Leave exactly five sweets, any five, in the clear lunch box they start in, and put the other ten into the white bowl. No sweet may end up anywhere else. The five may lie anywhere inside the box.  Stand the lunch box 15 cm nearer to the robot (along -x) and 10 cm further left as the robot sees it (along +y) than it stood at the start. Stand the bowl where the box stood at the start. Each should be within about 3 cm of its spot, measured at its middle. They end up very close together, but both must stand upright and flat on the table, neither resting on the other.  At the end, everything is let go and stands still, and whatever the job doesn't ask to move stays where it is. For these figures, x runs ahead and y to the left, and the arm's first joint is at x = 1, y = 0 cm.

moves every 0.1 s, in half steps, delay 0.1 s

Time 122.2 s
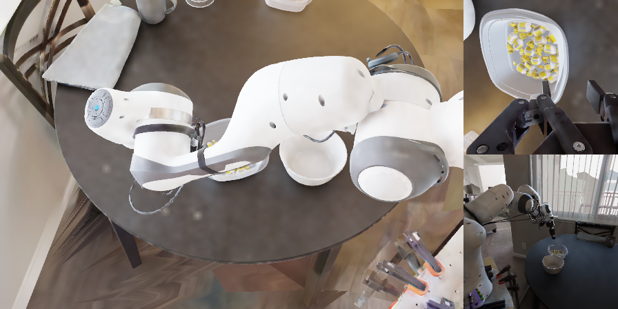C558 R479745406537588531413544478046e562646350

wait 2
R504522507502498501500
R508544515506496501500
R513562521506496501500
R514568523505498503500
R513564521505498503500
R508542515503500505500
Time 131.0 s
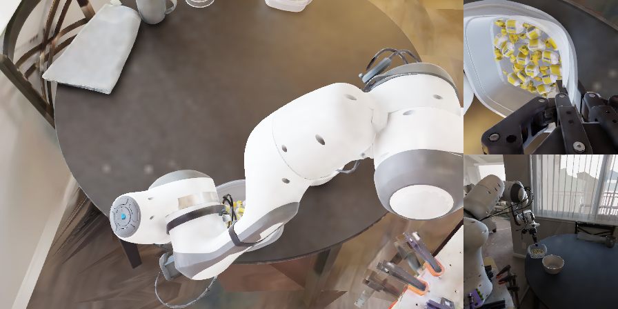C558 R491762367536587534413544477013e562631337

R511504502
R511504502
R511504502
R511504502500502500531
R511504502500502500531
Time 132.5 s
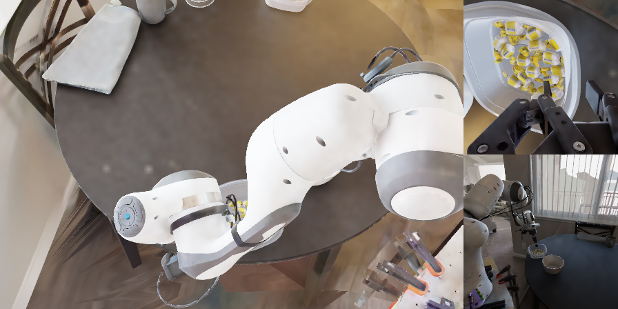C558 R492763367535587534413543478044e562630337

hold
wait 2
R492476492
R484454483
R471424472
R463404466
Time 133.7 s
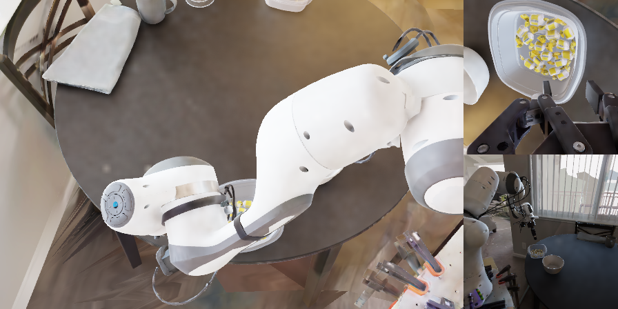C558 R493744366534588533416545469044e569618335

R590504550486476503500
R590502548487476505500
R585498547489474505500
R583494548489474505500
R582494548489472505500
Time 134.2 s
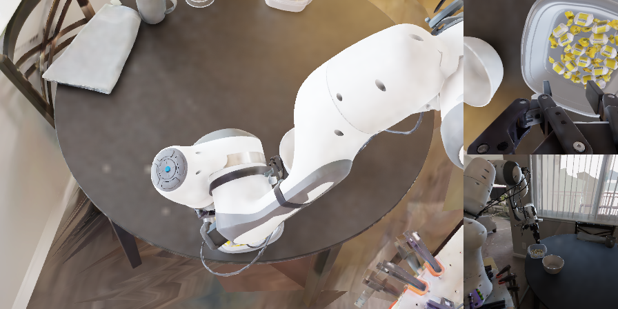C558 R510745375531591528421541455044e579607340

R580494549491472506500
R578494551491472506500
R578494551491474506500
R574494550491474504500
R553494539495480505500
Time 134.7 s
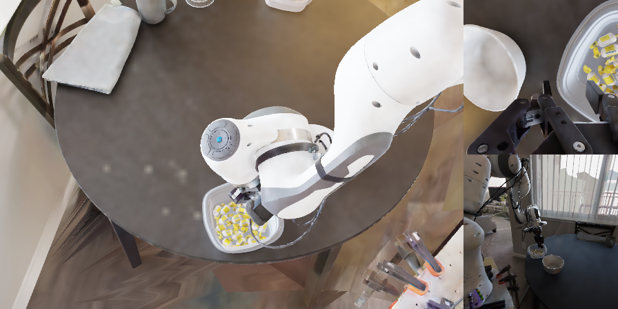C558 R527745384527593524428536440044e589600344

R541494533495482505500
R531496527497482505500
R527496526497484505500
R523498527499486504500
R519498526499486506500
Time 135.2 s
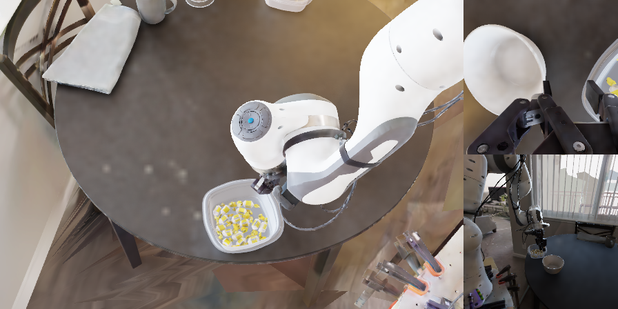C558 R534745388525594522432534434044e593597345

R512498524499488506500
R509498522501490506500
R507496521501490504500
R507496521501490504500
R505496521501490504500
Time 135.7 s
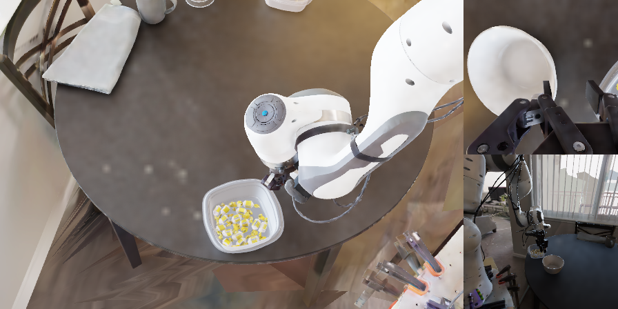C558 R538745390524595522435532431044e596596346

R501498520501492506500
R496498517501494506500
R493498514503494505500
R491498513503494505500
R491498513503494505500
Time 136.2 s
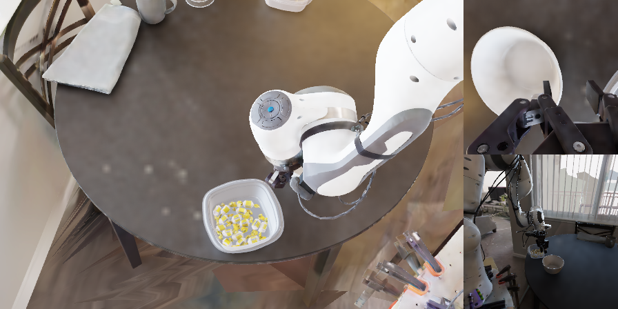C558 R540745391523595521436531430044e597595346

R491498513503494503500
R493498512
R496500507
R495500503
R496500501
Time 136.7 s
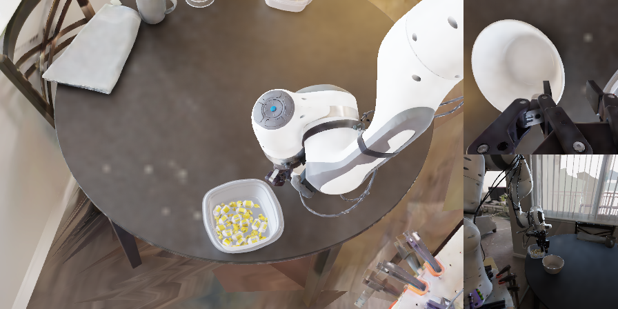C558 R539744392521595523437531429044e597595346

R496502499
R496502499
R498502499
hold
hold
hold
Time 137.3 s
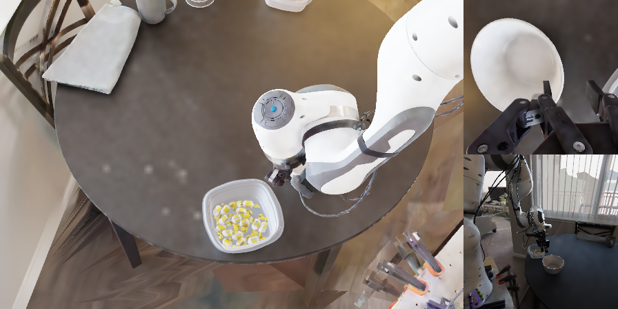C558 R539744392521595523437531429044e596596347

R501522506
R503544512
R506564517
R507574519
R507572519
R502554516
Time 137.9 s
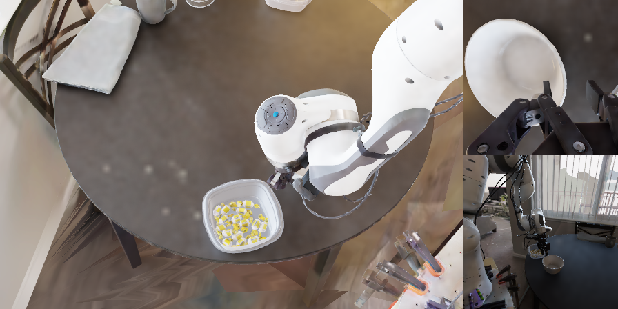C558 R541752394521595523438531428044e594598350

R499544515
R497534515
R499532515
R501530514
R501530512
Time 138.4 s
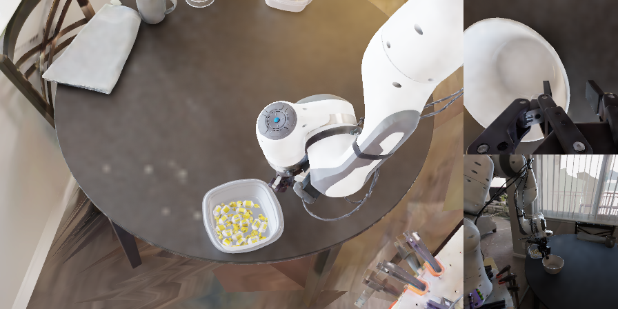C558 R541757395521595522438531428044e591602353

R500530510
R498530511
R498526511
R498522509
R498516509
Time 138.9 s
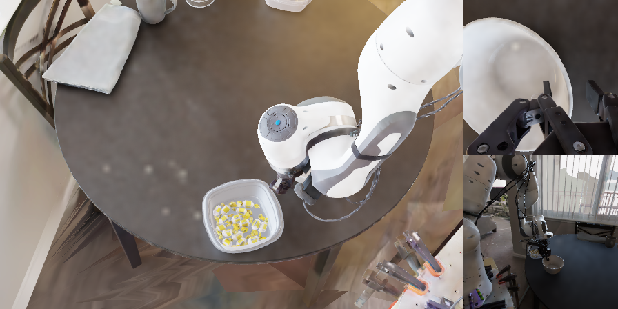C558 R542761396521595522438530428044e590604354

R496512507
R496510507
R498508507
R497510505
R497508505
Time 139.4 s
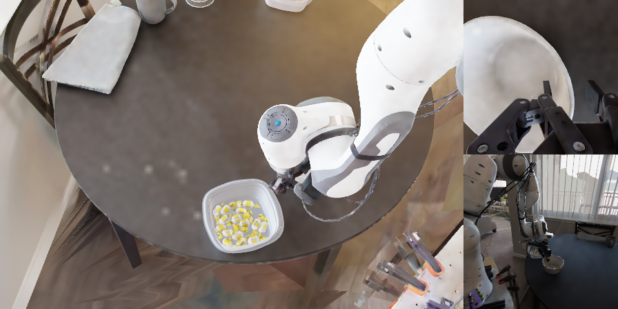C558 R542761396521595522437531428044e589605354

R497506503
R498504500
hold
hold
hold
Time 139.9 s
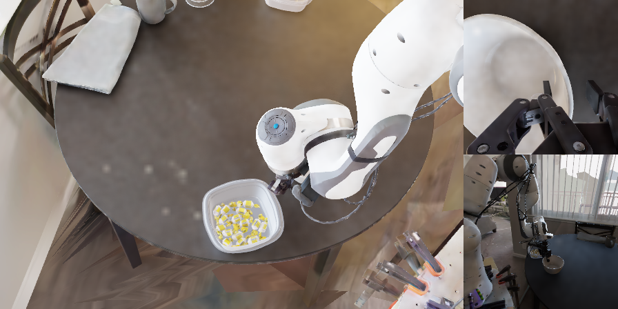C558 R541763397521595523437531429044e588606354

hold
R500498500500500502460
R500498500500500502460
R502498500500500500460
R503498497500500500469
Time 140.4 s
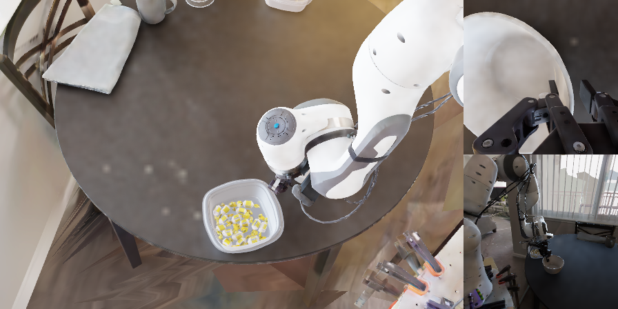C558 R541762397521595523437531429016e588606354

R503498497500500500479
R503498497500500500490
R501496498500500500493
R501496498500500500493
R501496498500500500493
R501496498
R501496498
R501496498
R501496498
R501496498
R501496498
hold
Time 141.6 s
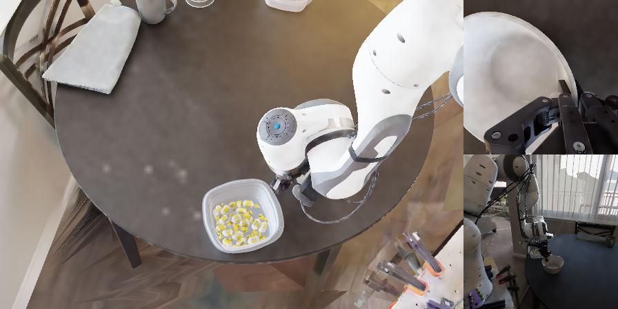C558 R541763397521595523437531429007e588606354

hold
hold
R499498502
R499498502
R499498502
R499498502
R499498502
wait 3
R499478502
R495458503500498500493
R470448511
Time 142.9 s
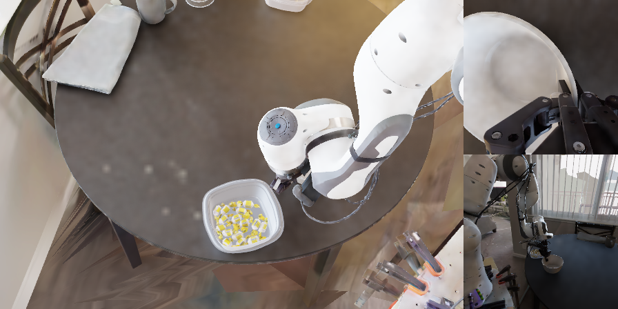C558 R541761397520595524436531429007e588605353

R448448516497494497493
R458462512497494495493
R445482519495494495493
R436498524495494495493
R421508529494494493493
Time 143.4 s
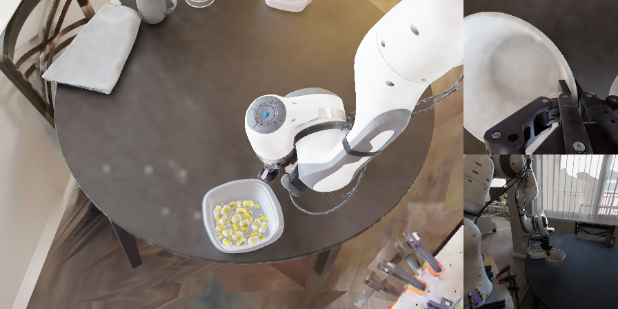C558 R530752400518595526438532428007e589604352

R407516533494494493493
R401522534492494494493
R399526533492494494493
R396528529492494494493
R395528525492492494493
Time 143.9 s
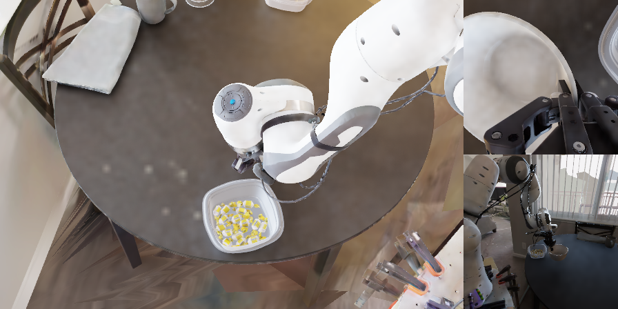C558 R514751406518595527440532427007e583610354

R402528519492492494493
R413528505492494494493
R422530492492494494493
R430532482492496494493
R437532478493496496493
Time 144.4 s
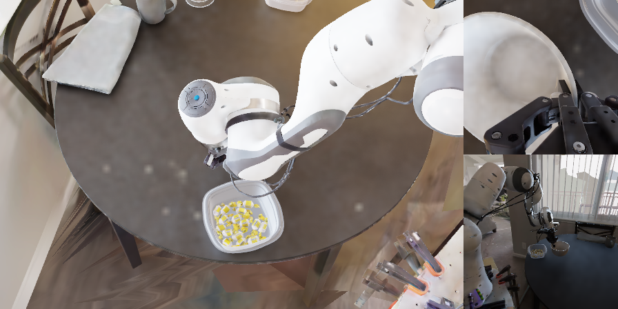C558 R501752407517595527441532426007e578617356

R455528482493498496493
R464534486492498494493
R473538490492500494493
R477536491492500494493
R484540492493498496493
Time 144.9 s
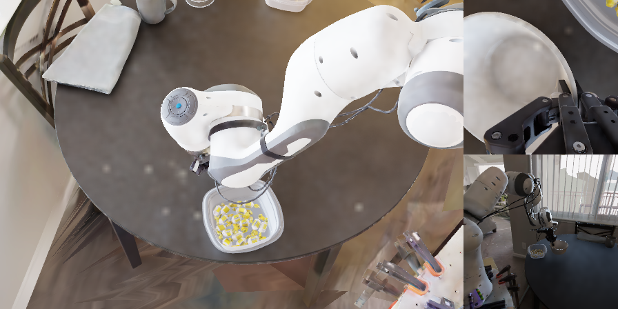C558 R495754405517595527442532425007e574622355

R488540493493498496493
R492540492493498496493
R492540494493498496493
R490540494495498495493
R490540494495498495493
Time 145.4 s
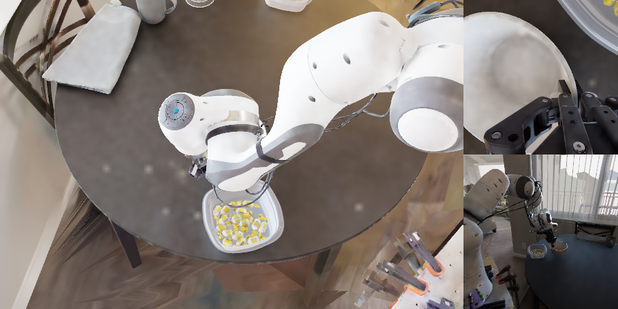C558 R494758405518595527442532425007e573625356

R491538496495498497493
R491532498495500497493
R493526498
R492522500
R493520498
